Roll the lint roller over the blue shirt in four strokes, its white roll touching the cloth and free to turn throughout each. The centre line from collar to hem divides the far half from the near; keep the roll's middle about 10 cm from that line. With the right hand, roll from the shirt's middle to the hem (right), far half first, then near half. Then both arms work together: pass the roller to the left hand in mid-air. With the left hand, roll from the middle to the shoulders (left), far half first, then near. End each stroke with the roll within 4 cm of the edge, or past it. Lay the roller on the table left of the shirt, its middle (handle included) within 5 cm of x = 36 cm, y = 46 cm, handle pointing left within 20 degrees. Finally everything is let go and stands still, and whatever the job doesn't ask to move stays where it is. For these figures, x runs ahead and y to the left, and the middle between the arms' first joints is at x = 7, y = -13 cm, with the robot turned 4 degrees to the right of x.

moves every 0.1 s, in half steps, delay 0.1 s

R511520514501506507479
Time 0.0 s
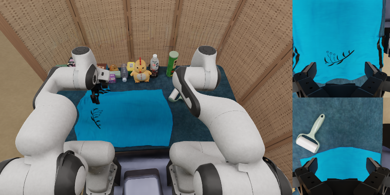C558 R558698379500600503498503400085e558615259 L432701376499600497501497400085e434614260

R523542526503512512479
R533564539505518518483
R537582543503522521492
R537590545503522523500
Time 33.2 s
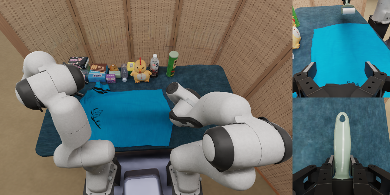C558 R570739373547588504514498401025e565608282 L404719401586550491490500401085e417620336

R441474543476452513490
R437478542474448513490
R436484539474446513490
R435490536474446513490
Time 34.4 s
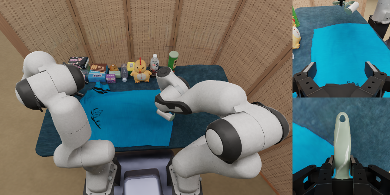C558 R540732384525597504578482439025e567607291 L404719401586550491490500401085e417620336

R424510536489442515490
R425512534491442516490
R425512534491442516490
R425512534493442515490
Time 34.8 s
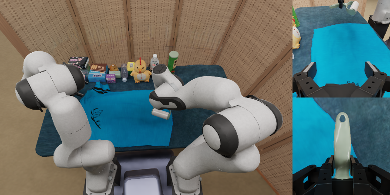C558 R527732387516599503594486468025e565607297 L404719401586550491490500401085e417620336

R425512534493442515490
R425512534496442514490
R425514534498442514490
R425514534500442515490
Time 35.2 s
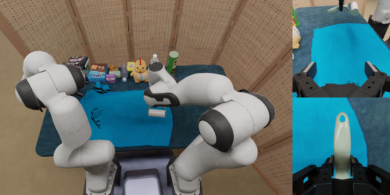C558 R515732389508600503600493495025e562607301 L404719401586550491490500401085e417620336

R425514534500442513490
R426514532502442514490
R423516533502442514490
R424516531505442513490
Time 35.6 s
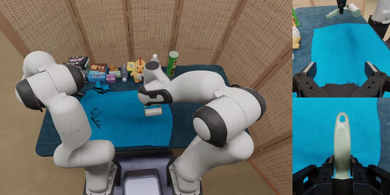C558 R504733391499600503597501523025e558607305 L404719401586550491490500401085e417620336

R426516532507442514490
R426518532508442512490
R426518532509442513490
R426518532511442514490
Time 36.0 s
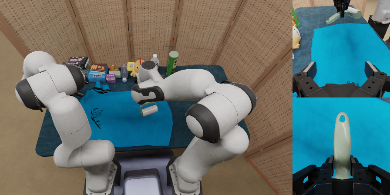C558 R492733392490600502587507549025e553608308 L404719401586550491490500401085e417620336

R426518532511442514490
R426518532514442513490
R424518531514444513490
R422518531517444512490 L525506498
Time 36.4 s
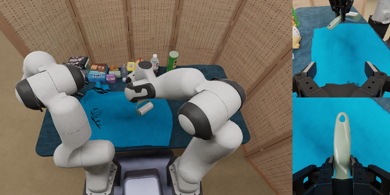C558 R481734394481598502569512572025e547609311 L404719401586550491490500401085e417620336

R421520528518444513490 L549510498
R421520528520444514490 L572516497499500502500
R422522526520444514490 L587520498
R422522526523446513490 L593520498501496503500
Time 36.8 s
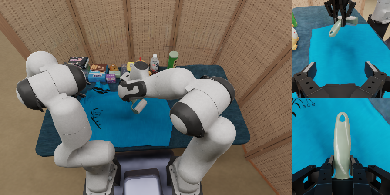C558 R469735394473596501545512588025e541610314 L410721400585551489487500401085e419618335

R424520527523446513490 L592520500501494503500
R425520525525448513490 L590522499502492501500
R425520525525448513490 L588524500500492500500
R450518528520464509490 L584530499500490500500
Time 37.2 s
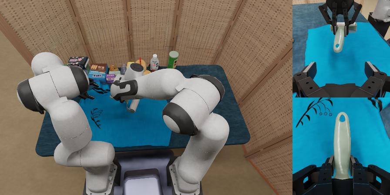C558 R458736394466594501523507597025e536612316 L421725399584553488486500401085e422616332

R474518528515478505490 L581534500501490498500
R495516531511490501490 L577534500499492497500
R505512528509496500490 L567530502499492497500
R505510527508498502490 L556524503501492498500
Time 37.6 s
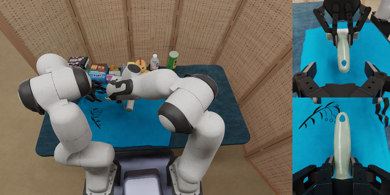C558 R453737394463593501511503599025e533613318 L434731398584553488487499401085e425615330

R504510524506498501490 L539514507501492498500
R504510520 L532510508501492498487
R503508512 L527508508502494496487
R499504506 L526508510503494497490
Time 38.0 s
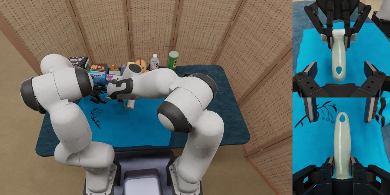C558 R454738397463593503510501600025e532614318 L438734397584553489487499401078e426615330

L528508511503494499500
R496498498 L528508511503494499500
L529508509503494497500
L527508508503494497500
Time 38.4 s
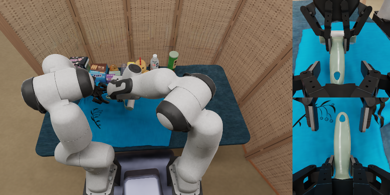C558 R453738397463593503510500600025e532614319 L440736397584554489488499401072e426615330

L522506510503494497500
L516502509503494497500
L512500512503494497500
L510498511503494497500
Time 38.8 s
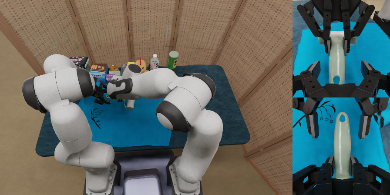C558 R453738397463593503510500600025e532614319 L442737396584553489488499401072e427615331

L510498511503496497500
L510498511
L507498510
L504498506
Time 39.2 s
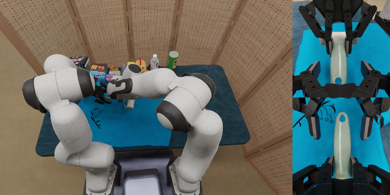C558 R453738397463593503510500600025e532614319 L444737398584553490489500401072e427615331

hold
hold
L496498500
hold
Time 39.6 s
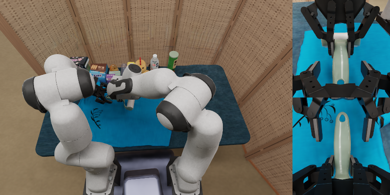C558 R453738397463593503510500600025e532614319 L444736398585553491490500401072e427615331

hold
hold
hold
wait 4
L501500498498500499460
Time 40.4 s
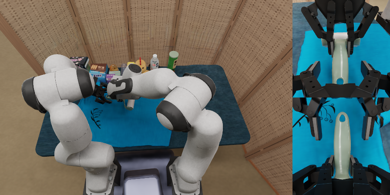C558 R453738397463593504510500600025e532614319 L444736398585553492490501401072e427615330

L501500498498500499460
L501500498498500499460
L501500498498500499460
L500500500498500499460
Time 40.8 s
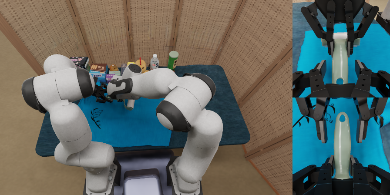C558 R453738397463593504510500600025e532614319 L444736398585553492490500401043e427615330

L500500500498500499460
L500500500498500499466
L500500500498500499473
L500500500498500499473
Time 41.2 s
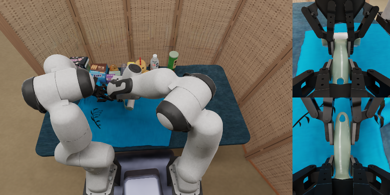C558 R453738397463593503510500600025e532614319 L444736398585553492490500401028e427615330

L500500500498500499473
hold
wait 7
R499500502502500501540
R499500502502500501540
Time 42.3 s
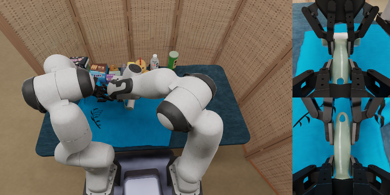C558 R453738397463593503510501599026e532614319 L444736398585552491490500401028e427615331

R499500502502500501540
R499502502500500500540
R502504501501500498533 L498498504
R502506501501500498525 L499496502
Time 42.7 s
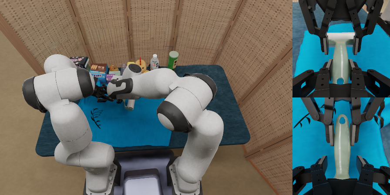C558 R453737397463593503510500600056e532614319 L444737398585552491490499400028e427615331

R502506501501500498516
R502506501501500498508
R501506503
R501504503
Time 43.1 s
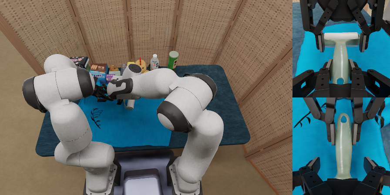C558 R453738397463593503510500600077e532614319 L444736398585552491490499400028e427615331

R501504503
R501504503
R501504503
R499502502
R499502502
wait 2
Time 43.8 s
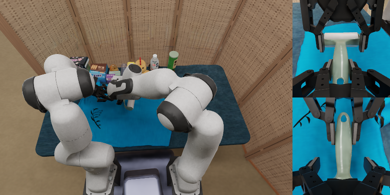C558 R453738397463593504510500600077e532614319 L444736398585552491490500401028e427615331

R513478501
R524452500
R543428498
R556410493
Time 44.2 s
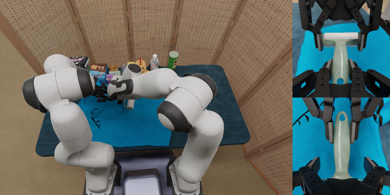C558 R454736398464593505510498599077e533613318 L443736398585552491490500401028e427615331

R572406482
R581410476494500504500
R589418473494500504500 L490506508501496503490
R593428470495498502500 L476512518500490504490
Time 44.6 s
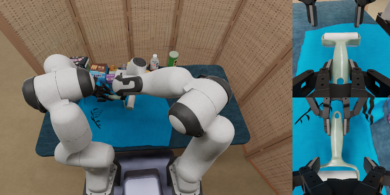C558 R463724399464593506511498599077e544609312 L443736398585552491490500400028e427615331

R597436470 L468520527499486506490
R597442470 L461530537500484509490
R600448469 L460540543500482509490
R602452470 L461548546498480508490
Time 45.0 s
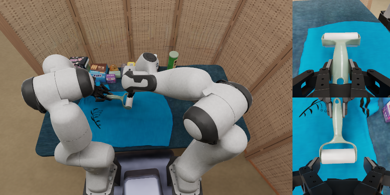C558 R476717398464593506511498599077e554607305 L439737400584554496495501400028e426616331

R602456470 L465558543498480508490
R604460470 L468566541498480508490
R577470471497496503500 L476554533499484506490
R571474471498494504500 L483554527499486506490
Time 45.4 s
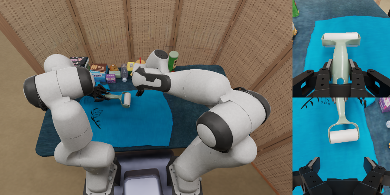C558 R489712397465593506513499599077e562607299 L436743403583556502503500400028e426617334

R563478472498494504500 L487552525499488506490
R563480474497494503500 L487550525501488507490
R550482477497494503500 L490542522502490505490
R545484479498494504500 L494534519500492504490
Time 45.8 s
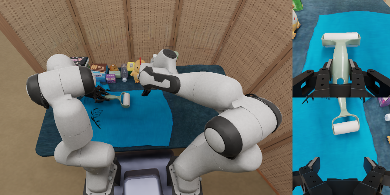C558 R496711396464593506513499599077e566607295 L434747404582557505507499400028e426618337

R540486479498492504500 L497526516500494504490
R539488478499492502500 L497522516
R536488479497492501500 L497520516
R533486480497494501500 L500520515
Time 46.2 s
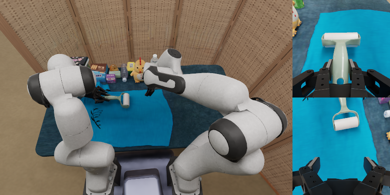C558 R501710396464593506513499599077e569607293 L434748405581558506508499400028e426619338

R531486479498494504500 L499518513
R531488481498494504500 L498514508
R531488479498494504500 L498508505
R524490480498494504500 L496502505
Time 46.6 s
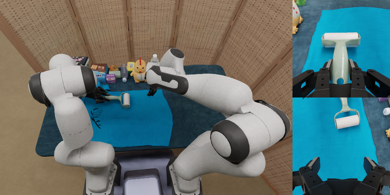C558 R504709396464593506513499599077e570608291 L434751406580559507510499400028e426620339

R520490480499494502500 L497498503
R514490480497492501500 L499496502
R513490482497492501500
R510490483497494503500
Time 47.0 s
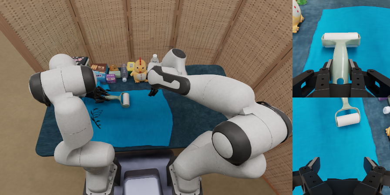C558 R505709395464593506513499599077e571608290 L433751407580559508510500400028e426620339

R509490484498494504500
R508490486
R507492490
R503496493
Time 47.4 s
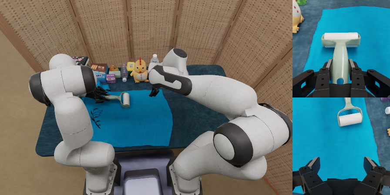C558 R506708394464593504510500599077e572608289 L434751407580559508510500400028e426620339

hold
hold
R496504500
R497502503
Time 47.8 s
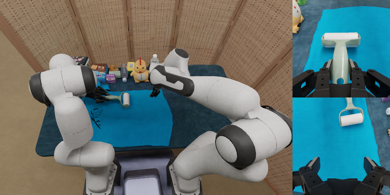C558 R507708393463593504510500600077e573608288 L434751407580559508510500400028e426620339

R497502503
R496500505
R496500505
R496500505
R496500505
R496500505
R498502505
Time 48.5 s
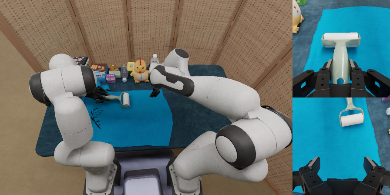C558 R506708393462593504510500599077e573608288 L434751407580559508510500400028e426620339

R498502505
R498502504
R498502504
R498500505
R498500505
R498498505
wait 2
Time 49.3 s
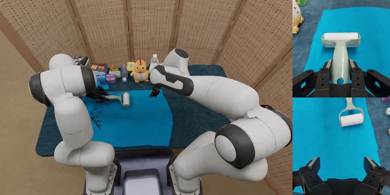C558 R506708393463593504510500599077e573608288 L434750406580559508510500400028e426620339

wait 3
L496528500
L494556499501500498490
L494562499
L494560504
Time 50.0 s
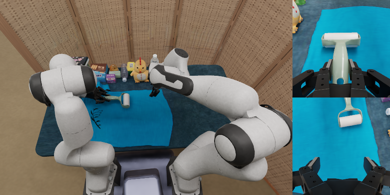C558 R506708394463593504510500599077e572608288 L434753405580559507509500400028e426621340

L477544507
L460532510
L432526509499500502490
L409524507
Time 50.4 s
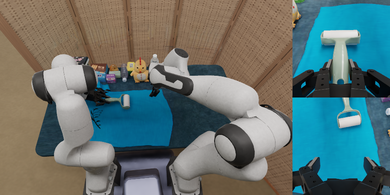C558 R506708394463593504510500599077e572608288 L432756405581558508510500401028e425623343

L394522502
L385520500498502504490
L386520499
L389520498498504505490
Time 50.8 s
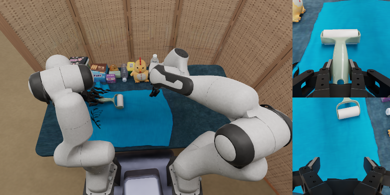C558 R506708394463593504510500599077e572608288 L419756404580559510511501401028e421625345

L393520498497504507490
L393522498497504507490
L393522498496504509490
L390522496496506509490
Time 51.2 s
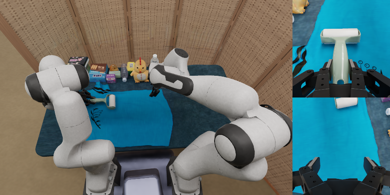C558 R506708394463593504510500599077e572608288 L404756403578561510512501401028e415627346

L390522496496506509490
L388524495496506509490
L389524493496506509490
L389526493496506509490
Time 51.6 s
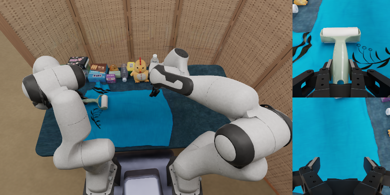C558 R506708394463593504510500599077e572608288 L389756402576564510511502401028e411630347

L389526493496504509490
L389526493495504511490
L387526492495506511490
L387526492495506511490
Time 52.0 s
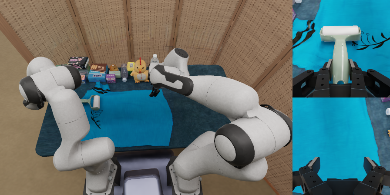C558 R506708394463593504510500599077e572608288 L375756400573568510512502401028e406633348

L387526492493506510490
L387526492494506508490
L387526492494506508490
L387528492494506508490
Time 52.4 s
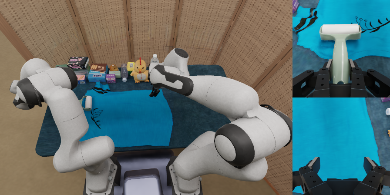C558 R506708394463593504510500599077e572608288 L363756399570570510512502401028e401636349

L387528492493506510490
L387528492493506510490
L389528493495506511490
L389528493494506508490
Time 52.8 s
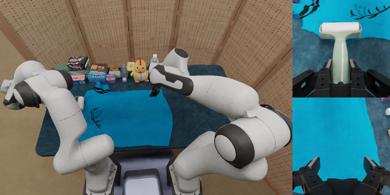C558 R506708394463593504510500599077e572608288 L347756398567574510512502401028e394642350

L419502485495506506490
L450476479494508504490
L498464471496506500490
L535456467496506498490
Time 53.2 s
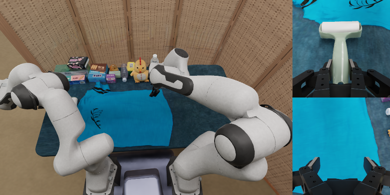C558 R506708394463593504510500599077e572608288 L338753395565575508511501401028e391643349

L564460461
L584466455497504497490
L595474451
L598482450499502497490
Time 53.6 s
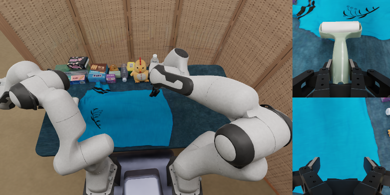C558 R506708394463593504510500599077e572608288 L347747391568573506510500400028e395636345

L596490449
L596494449502500501490
L594496448
L594496448502500501490
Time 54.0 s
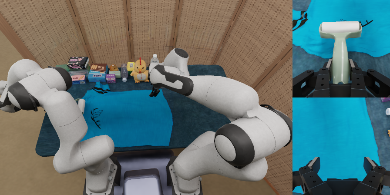C558 R506708394463593504510500599077e572608288 L361745385570571506510499400028e402628340

L593496450
L592498452501500503490
L591500454501500503490
L591500456
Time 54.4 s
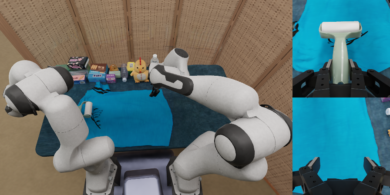C558 R506708394463593504510500599077e572608288 L375744379572569507509500400028e408620333

L591502456499500502490
L588502457
L587504458499498502490
L586504460
